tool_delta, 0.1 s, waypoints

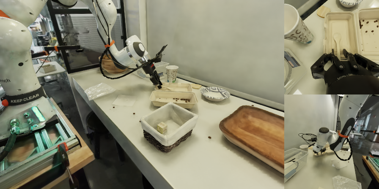R 98 371 840, 50 86 -10, -20 0 -98, 44. Camera 405, -2 46 89, 100 5 0

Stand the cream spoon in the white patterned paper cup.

R499499497500500499499
